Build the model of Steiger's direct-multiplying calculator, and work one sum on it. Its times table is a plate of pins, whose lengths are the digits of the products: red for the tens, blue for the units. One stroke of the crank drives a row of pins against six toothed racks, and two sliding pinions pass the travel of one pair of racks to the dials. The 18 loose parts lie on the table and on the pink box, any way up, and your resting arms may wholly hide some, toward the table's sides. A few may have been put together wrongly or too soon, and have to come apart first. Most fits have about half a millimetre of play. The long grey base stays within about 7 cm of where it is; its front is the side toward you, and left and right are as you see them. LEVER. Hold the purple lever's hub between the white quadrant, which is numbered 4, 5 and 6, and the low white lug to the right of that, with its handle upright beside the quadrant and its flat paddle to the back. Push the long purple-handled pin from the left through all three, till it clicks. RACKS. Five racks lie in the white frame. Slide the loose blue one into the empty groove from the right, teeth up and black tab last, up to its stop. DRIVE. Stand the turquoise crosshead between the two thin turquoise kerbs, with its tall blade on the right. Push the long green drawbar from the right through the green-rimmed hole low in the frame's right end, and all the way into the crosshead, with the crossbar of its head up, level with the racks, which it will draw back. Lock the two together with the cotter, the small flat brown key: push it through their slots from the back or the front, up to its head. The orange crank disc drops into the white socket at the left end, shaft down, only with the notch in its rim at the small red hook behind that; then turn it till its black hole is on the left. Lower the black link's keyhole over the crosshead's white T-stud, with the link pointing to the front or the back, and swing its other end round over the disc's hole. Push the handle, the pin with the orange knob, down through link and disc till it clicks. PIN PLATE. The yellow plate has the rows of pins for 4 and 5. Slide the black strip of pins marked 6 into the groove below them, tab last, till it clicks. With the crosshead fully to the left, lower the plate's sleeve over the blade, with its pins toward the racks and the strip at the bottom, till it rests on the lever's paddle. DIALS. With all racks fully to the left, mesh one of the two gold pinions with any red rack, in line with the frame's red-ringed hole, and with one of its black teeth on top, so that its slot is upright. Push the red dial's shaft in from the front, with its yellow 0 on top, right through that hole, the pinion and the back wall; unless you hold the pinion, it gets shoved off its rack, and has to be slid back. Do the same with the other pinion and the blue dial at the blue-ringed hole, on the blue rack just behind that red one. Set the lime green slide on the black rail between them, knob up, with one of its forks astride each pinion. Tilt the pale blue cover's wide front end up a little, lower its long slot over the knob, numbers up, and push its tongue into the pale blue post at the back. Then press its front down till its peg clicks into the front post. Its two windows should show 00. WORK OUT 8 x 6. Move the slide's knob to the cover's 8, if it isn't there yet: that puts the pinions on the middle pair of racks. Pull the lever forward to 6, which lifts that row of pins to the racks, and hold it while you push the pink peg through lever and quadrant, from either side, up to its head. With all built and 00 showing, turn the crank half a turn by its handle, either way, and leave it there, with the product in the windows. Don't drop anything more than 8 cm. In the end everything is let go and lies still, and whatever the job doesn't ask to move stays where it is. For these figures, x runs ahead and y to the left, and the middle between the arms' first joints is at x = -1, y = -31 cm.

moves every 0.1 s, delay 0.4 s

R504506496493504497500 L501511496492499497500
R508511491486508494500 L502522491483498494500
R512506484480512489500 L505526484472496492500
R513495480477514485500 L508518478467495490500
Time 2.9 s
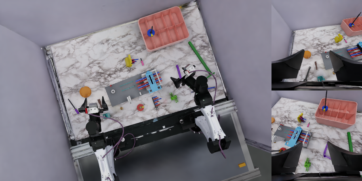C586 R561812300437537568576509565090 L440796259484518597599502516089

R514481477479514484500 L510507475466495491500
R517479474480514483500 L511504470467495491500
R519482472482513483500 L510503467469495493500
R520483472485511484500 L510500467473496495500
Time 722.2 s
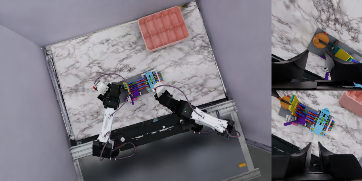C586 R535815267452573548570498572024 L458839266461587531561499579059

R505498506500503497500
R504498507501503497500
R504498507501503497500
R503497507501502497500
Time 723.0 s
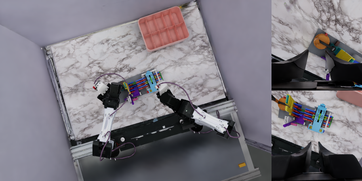C586 R538814267457576549576502565024 L457839266461587531561499579059

hold
hold
hold
hold
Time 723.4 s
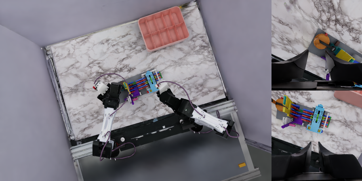C586 R538813269459576550577500563024 L457839266461587531561499579059

L500502504501500500491
L499505508502501500491
L495512511502501500487
L493518513502501500492
L491523512501501500495
L491526509
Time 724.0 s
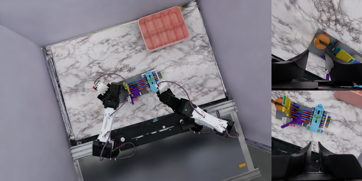C586 R538813269459576550577500563024 L457839266461587531561499579054

L493524507
L494521506
L497517504500501499500
L499514502
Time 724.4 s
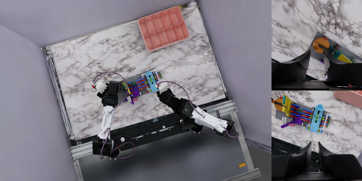C586 R539813269459576550577500564024 L454843269460586531560499580044

L501511501
L502508500
L503506499
L503506499
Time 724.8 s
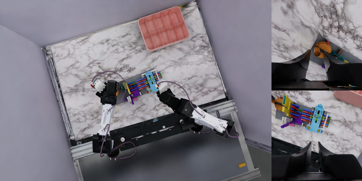C586 R539814269459576550577500564024 L451849270459586531560500580044

L503506499
L503506499
L503505498
L502504499
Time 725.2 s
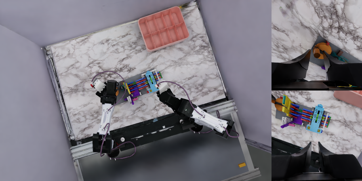C586 R539814269459576550577500564024 L451849271459586531560499580044

L501502499
hold
hold
hold
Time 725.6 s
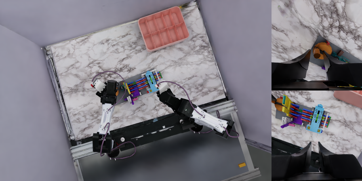C586 R539814269459576550577500564024 L451850270460586531560499580044

hold
L500500500499500500460
L500500500499500500460
L500499500499500500469
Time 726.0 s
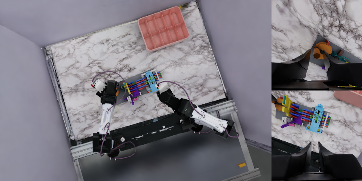C586 R539814269459576550577500564024 L451851270461586531561499579044

L500499500500500500480
L500499500500500500480
L500499500500500500480
hold
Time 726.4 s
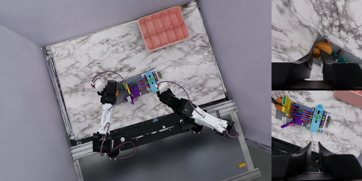C586 R539814269459576550577500564024 L451851270461586531561499579020

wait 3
R491499500497498502500
R481499500495496504500
R464498502491492506488
R451498504487490508488
R436499509484487510480
R426500512482485512488
R422504516481484514494
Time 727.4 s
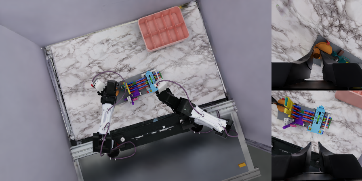C586 R534813269457577547576503565021 L451851270461586531561499579020

R422506517480483515500
R425511520480482516500
R427513521480482517500
R432520523480481518500
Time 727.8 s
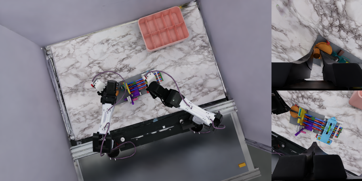C586 R517813275449579533570517569000 L451851270461586531561499579020

R437525524480481519500
R446533525481481519500
R453538525482482520500
R465543520485483518500
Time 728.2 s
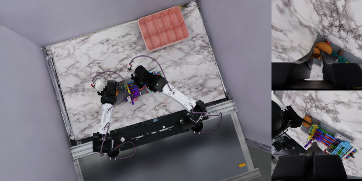C586 R490820287434575509557541572000 L451851270461586531561499579020

R474545515487485517500
R485544504489486512500
R492541497491487509500
R497533485493488505500
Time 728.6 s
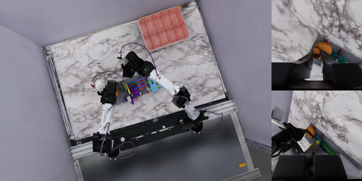C586 R476833298425566492543558570000 L451851270461586531561499579020

R500527476494488501500
R499519472495490500500
R499520469495491499500
R498520468494492499500
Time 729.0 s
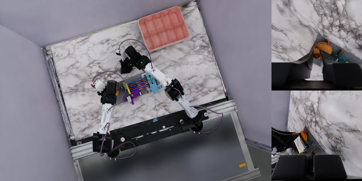C586 R473852303422559480534567566000 L451851270461587531561499579020

R497519468493493498500
R498512475494494499500
R499508480494495500500
R501508483494496500500
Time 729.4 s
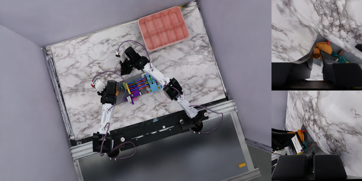C586 R472857300423559475530568567000 L451851270461587531561499579021

R501508484494496500500
R502508483494496500500
R503508483494496499500
R502508484494496499500
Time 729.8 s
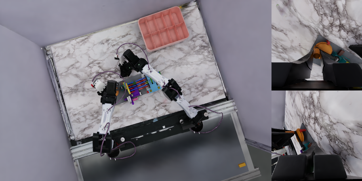C586 R471858298424559474529568567000 L451851270461587531561499579021

R501503488496497500500
R501501492497498500500
R502501496
hold
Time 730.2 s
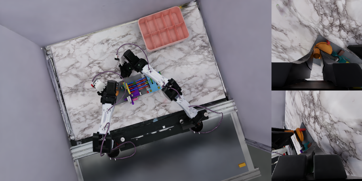C586 R472860296424559471528569566000 L451851270461587531561499579021

hold
hold
hold
hold
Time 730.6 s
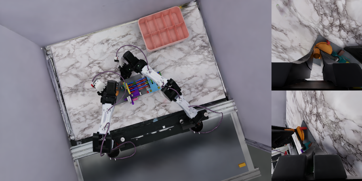C586 R472860294425557468527571565000 L451851270461587531561499579021

hold
R501498498
R501498495501500500500
R503499493
R501494493501500501500
R502492492
R502492492
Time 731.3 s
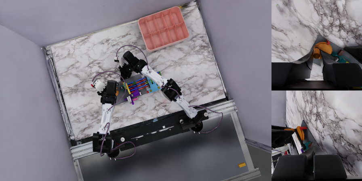C586 R472861293425558467527572564000 L451851270461587531561499579021

R502492492
R502492492
R502492492
R502492492
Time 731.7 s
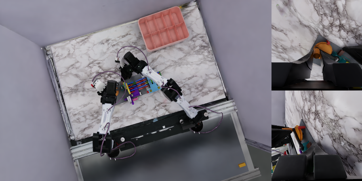C586 R472863293424557468526571565000 L451851270461587531561499579021

R502492493
R500493494
R499495496
R499495497
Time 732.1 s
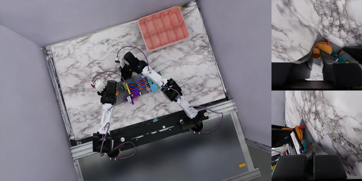C586 R473862293424557468526571565000 L451851270461587531561499579021

R499495497
R499495497
R498496497
R499497498
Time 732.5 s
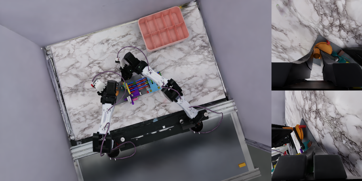C586 R473862292425558468527571565000 L451851270461587531561499579021

R499497498
R499497498
R499497498
R499497498
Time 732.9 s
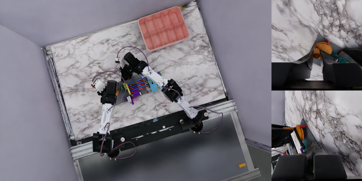C586 R473861292425558469527571565000 L451851270461587531561499579021

R499498498
R499498498
R499498498
R499498498
R499498498
R502496504
R504495510499499499500
R507491515500500500500
R511491519
R511505520
R508508525506502501500
R504508529508503503500
R503508531509504504500
R502508532509504504500
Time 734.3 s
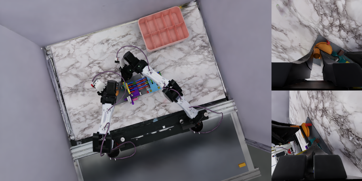C586 R474856289427558463528574561000 L451851270461587531561499579021

R502508532510504504500
R500508528509503504500
R499508524508503503500
R498508517506502502500
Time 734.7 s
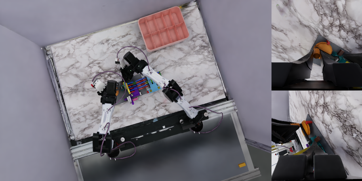C586 R475855288428558461528575560000 L451851270461587531561499579021

R496508508504501501500
R496509502
R498510498
R499509496
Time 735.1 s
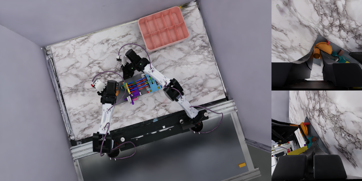C586 R476855296425557467527573563000 L451851270461587531561499579021

R500506495
R499501495
R499498496
R500499497
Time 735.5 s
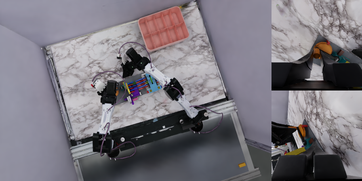C586 R476856297424557469527571565000 L451851270461587531561499579021

R501499498
R501499499
hold
hold
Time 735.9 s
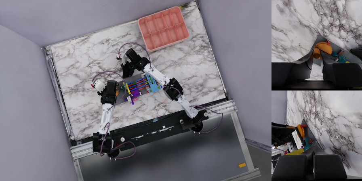C586 R475858297425558468527571565000 L451851270461587531561499579021

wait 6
R507495500499500498500
R512491502497499496500
R518478507498501495514
R521463514500502496513
R519447512505504495529
R519431511510507494518
R520418501517510492513
R521406494522512492500
